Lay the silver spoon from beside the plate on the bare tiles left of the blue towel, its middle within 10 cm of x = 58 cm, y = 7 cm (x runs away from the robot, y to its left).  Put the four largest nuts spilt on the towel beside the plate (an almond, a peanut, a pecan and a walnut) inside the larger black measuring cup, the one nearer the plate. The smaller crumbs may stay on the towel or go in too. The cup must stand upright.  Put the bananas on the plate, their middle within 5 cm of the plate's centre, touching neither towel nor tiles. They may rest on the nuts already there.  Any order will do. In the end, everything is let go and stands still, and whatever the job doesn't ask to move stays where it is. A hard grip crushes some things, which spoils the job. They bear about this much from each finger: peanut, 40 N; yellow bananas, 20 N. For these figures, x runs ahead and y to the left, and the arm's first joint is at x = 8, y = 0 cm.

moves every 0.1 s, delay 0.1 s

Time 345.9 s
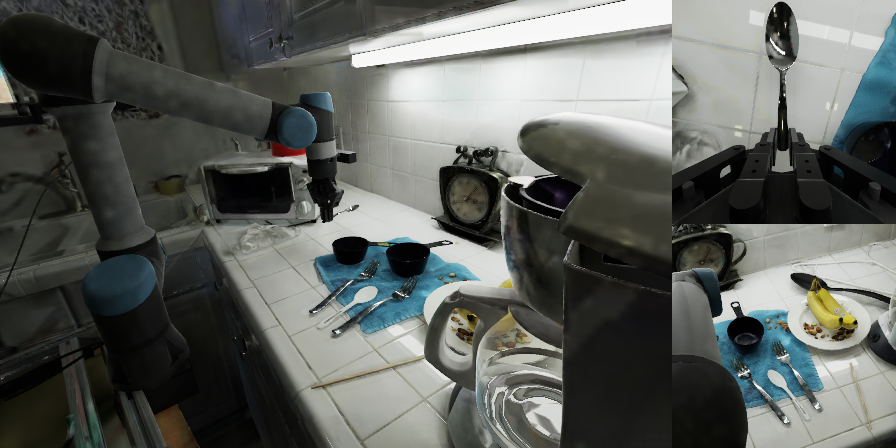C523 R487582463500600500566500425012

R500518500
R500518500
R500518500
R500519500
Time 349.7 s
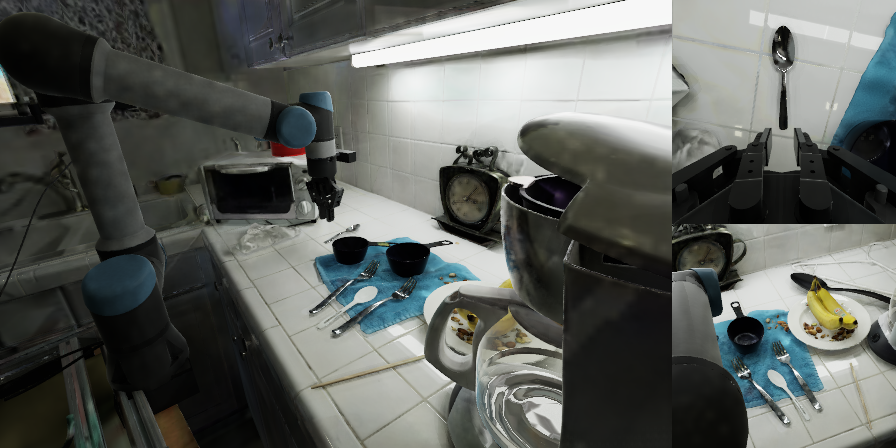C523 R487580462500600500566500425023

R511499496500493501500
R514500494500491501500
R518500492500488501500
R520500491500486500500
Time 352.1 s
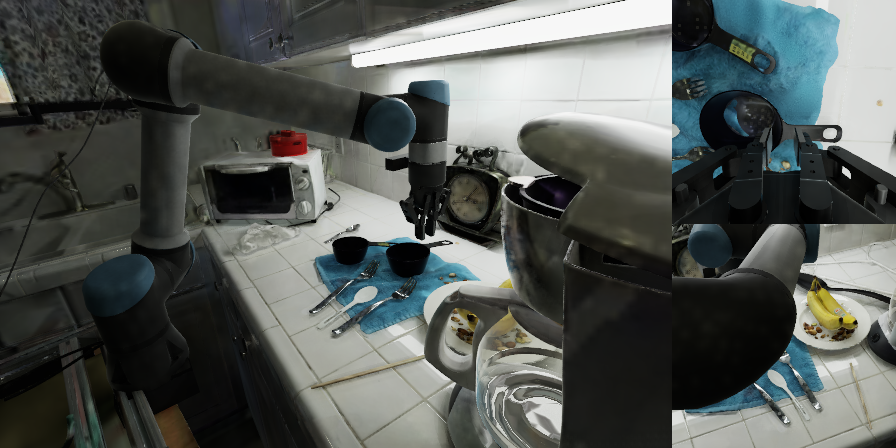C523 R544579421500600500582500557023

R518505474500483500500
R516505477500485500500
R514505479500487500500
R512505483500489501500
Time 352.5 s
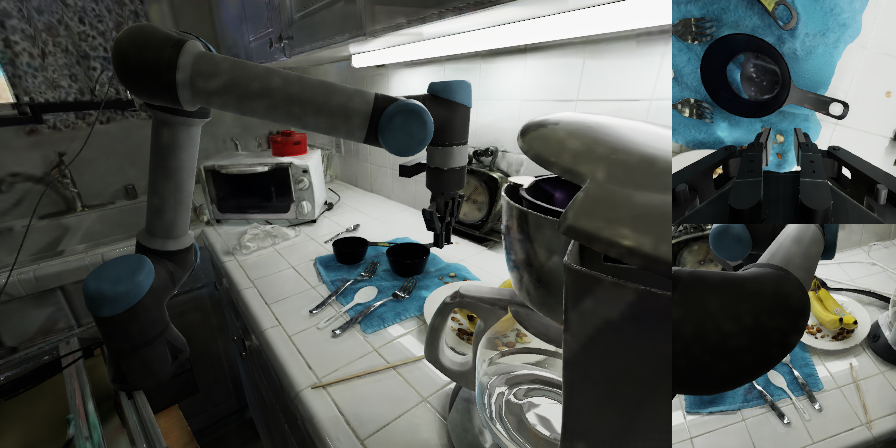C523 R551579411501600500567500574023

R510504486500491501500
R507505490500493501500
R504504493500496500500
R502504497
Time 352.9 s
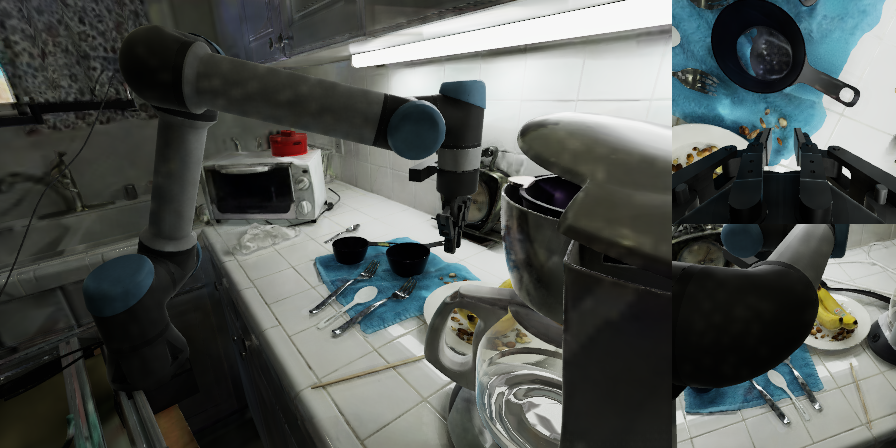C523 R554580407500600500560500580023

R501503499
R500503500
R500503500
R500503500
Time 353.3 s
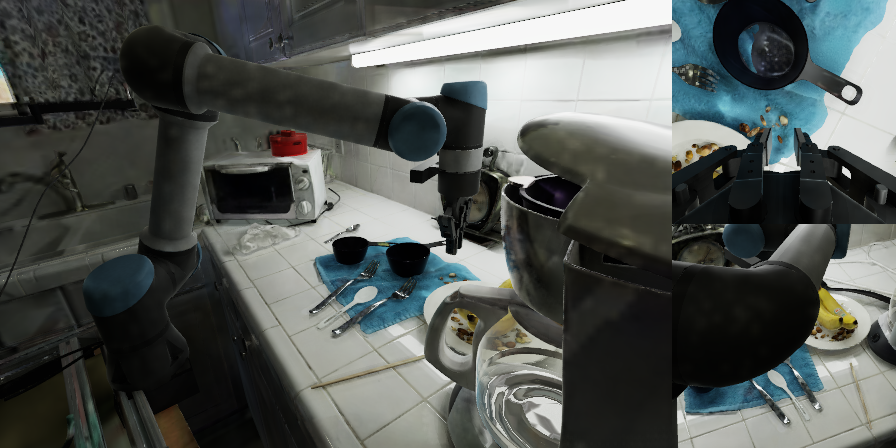C523 R554580407500600500560500580023

R500502500
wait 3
R499507501
R499513501
R498518501
R499517501
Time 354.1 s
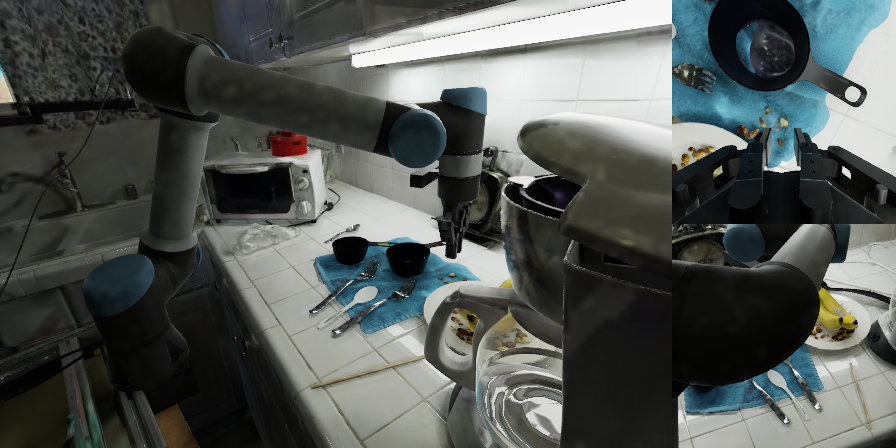C523 R554583407500600500560500580023

R499517501
R500517501
R499517501
R499516501
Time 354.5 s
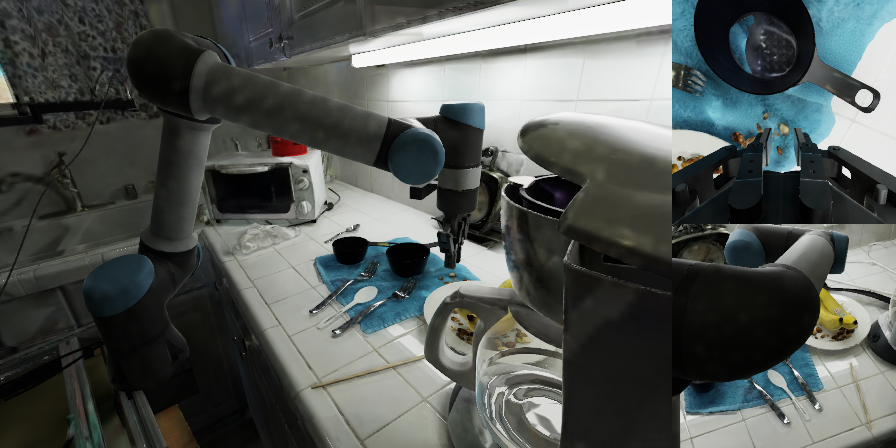C523 R554589407500600500560500580023

R499511501
R500510501
R500510501
R499509501
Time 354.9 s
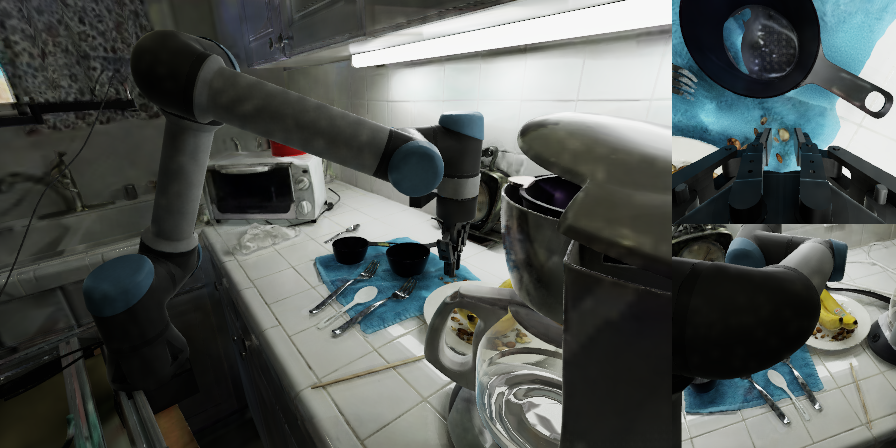C523 R554594407500600500560500580023

R499506501
R499504501
R500503501
R500502501
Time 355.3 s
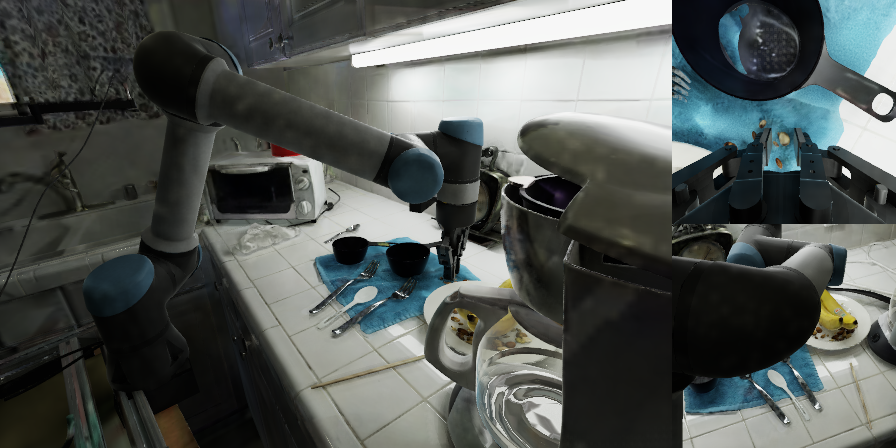C523 R553595407500600500560500580023

R500501501500500500485
R500500501500500500485
R500500501500500500486
hold
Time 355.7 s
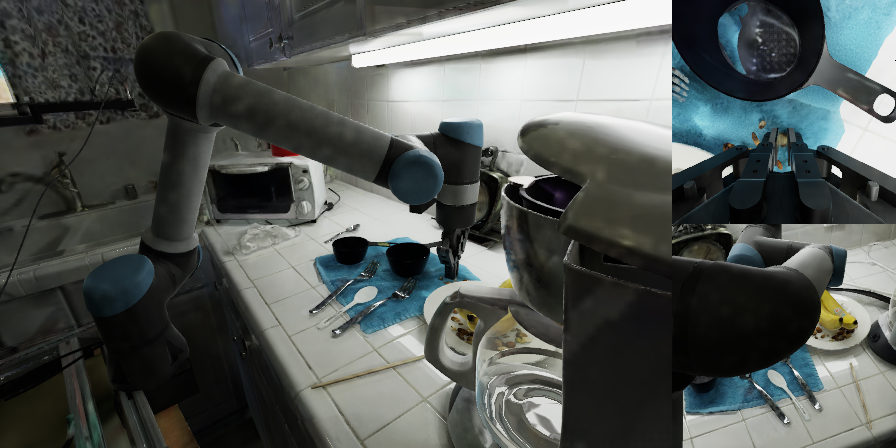C523 R553595407500600500560500580009

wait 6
R500496501
R500492501
R500486500
R500482500
R501479499
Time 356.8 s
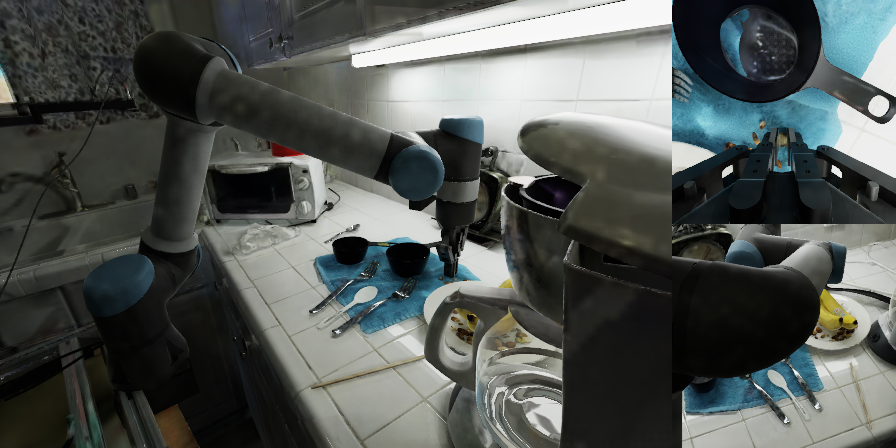C523 R553593407499600500560500580009

R501479499
R502484499
R501490499
R501494499
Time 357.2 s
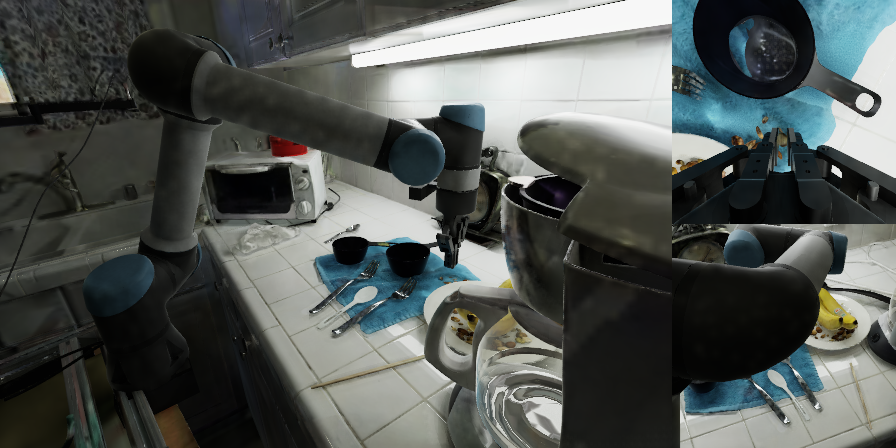C523 R553589407499600500560501580009

R501495499
R501496499
R501496499
R501497499
R501497499
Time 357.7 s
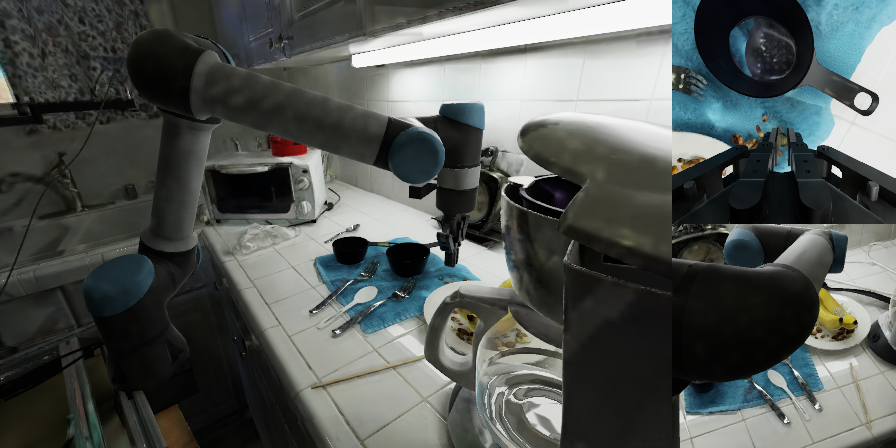C523 R553588407500600500560500580009

R501498499
hold
hold
hold
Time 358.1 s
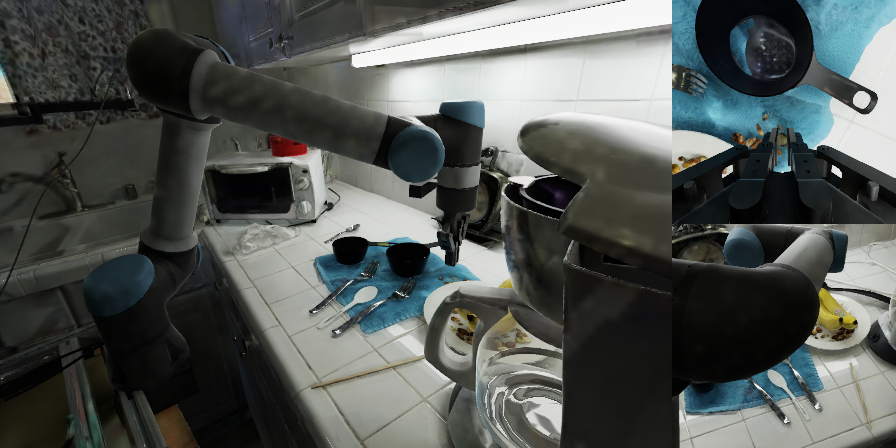C523 R553588407500600500560500580009

R497496501500508500500
R494492503500515500500
R492489504500522500500
R491490505500522500500
R490491505500522501500
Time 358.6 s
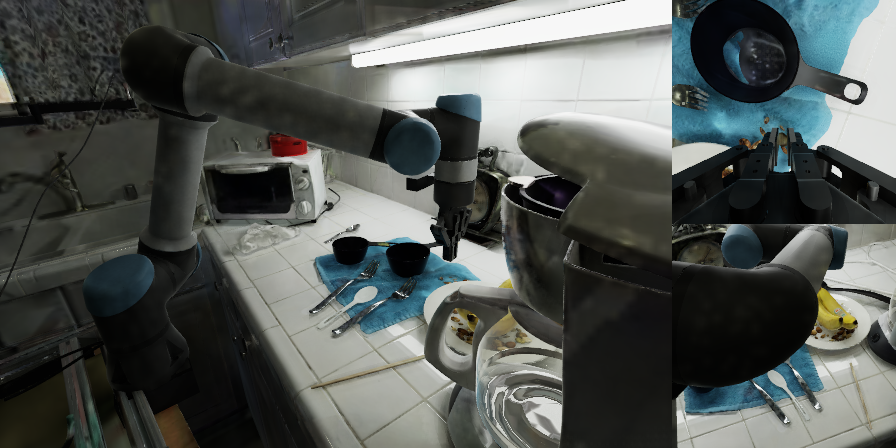C523 R552584408501600500573500568009

R489491506500521501500
R488493507500521501500
R488495507500522500500
R486499508500522501500
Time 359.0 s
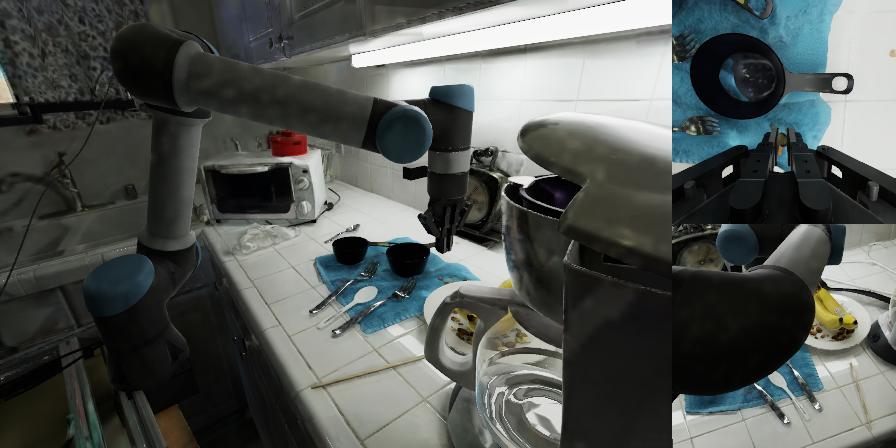C523 R549581409500600500589500546009

R486501508500522501500
R485502509500521501500
R485503508500521500500
R485503508500521500500
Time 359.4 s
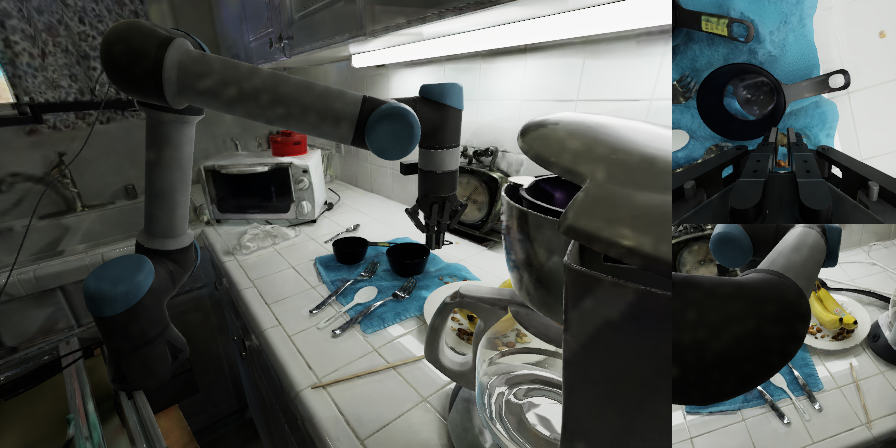C523 R544580412500600500599500517009

R485503508500522500500
R486503509500522501500
R486504508500522501500
R487508508500521501500
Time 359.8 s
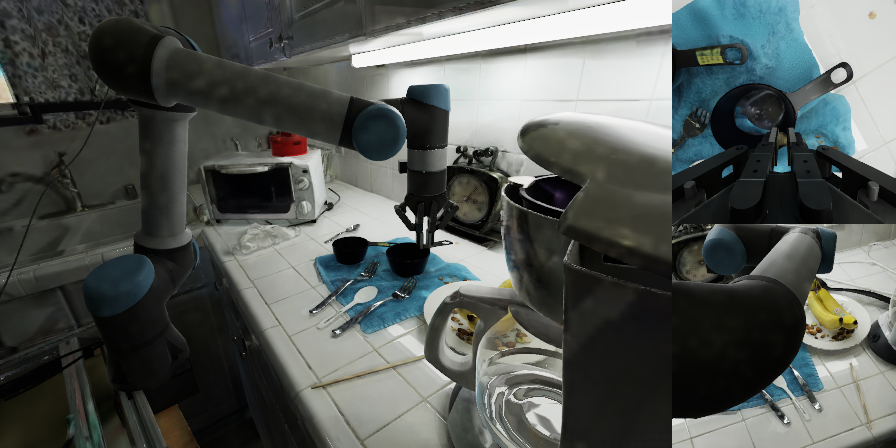C523 R540580414500600500600500493009

R488511506500521500500
R490514506500521500500
R491514505500522500500
R491515506500514501500
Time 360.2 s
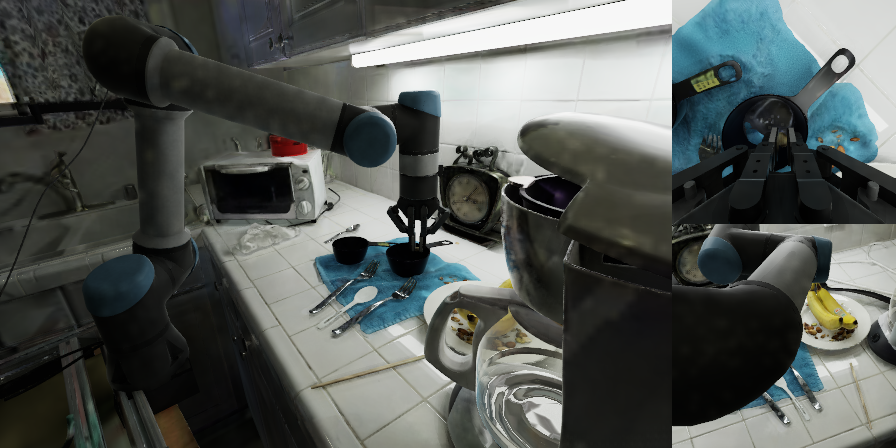C523 R536584415501600500593499463009

R491515505500506501500
R491515505
R492515505
R494511504
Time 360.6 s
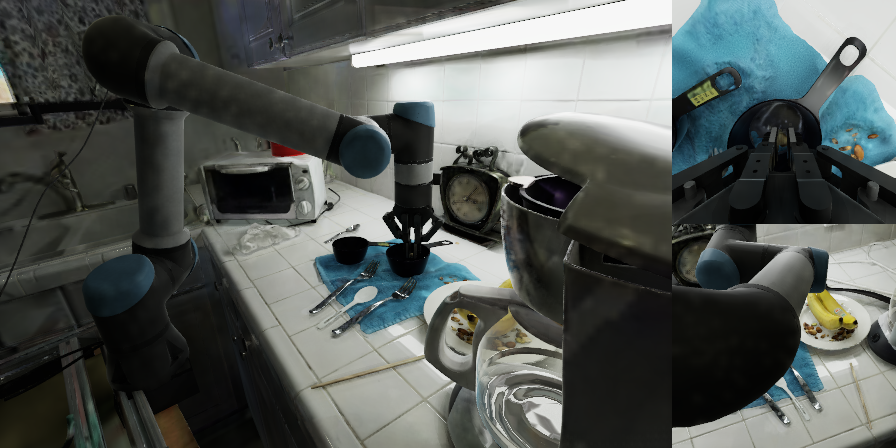C523 R534587417500600500591500458009

R496507503
R497504502
R497504502500500500517
R497504501500500500517
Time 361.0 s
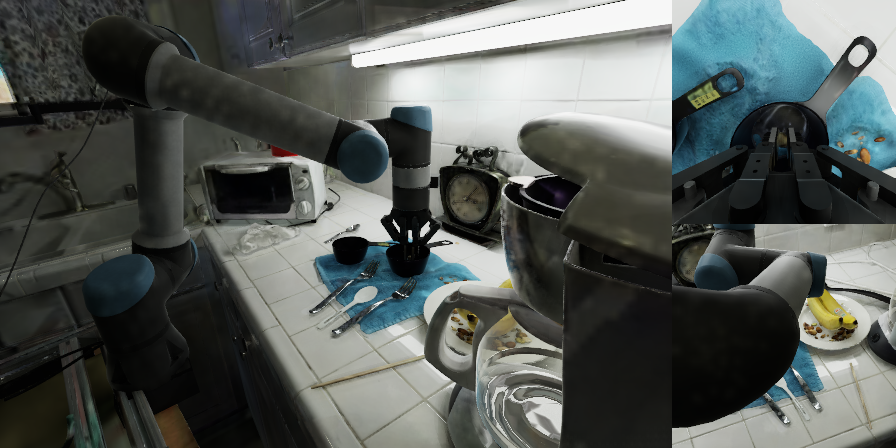C523 R533589417500600500591500459009

R498497501500500500517
R499489501
R500483501
R501483500
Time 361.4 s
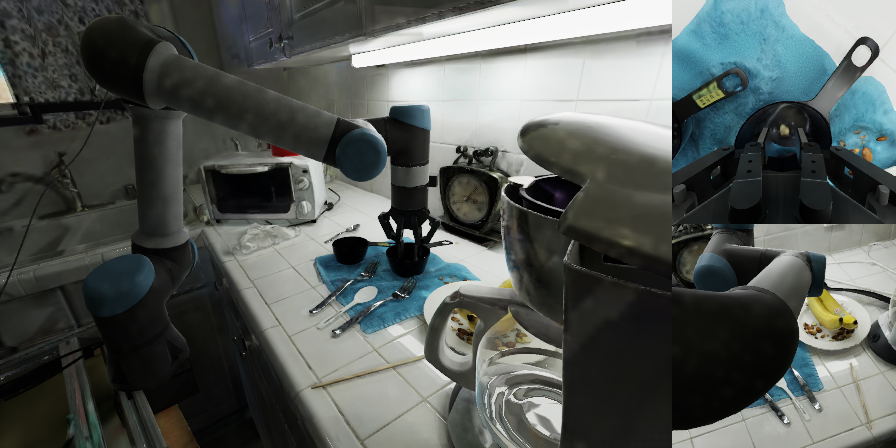C523 R533588417500600500591500459026

R501482500
R501482500
R501486500
R501492500
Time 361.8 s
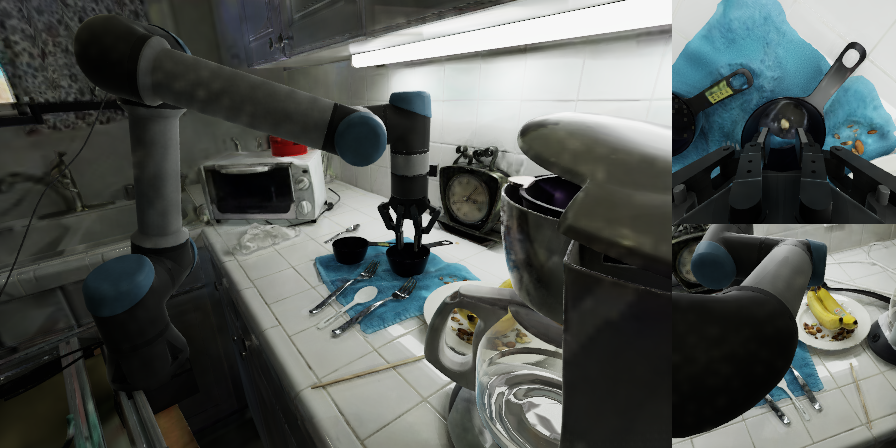C523 R533582417500600500591500459026

R501497500
R501497500
R501498500
hold
hold
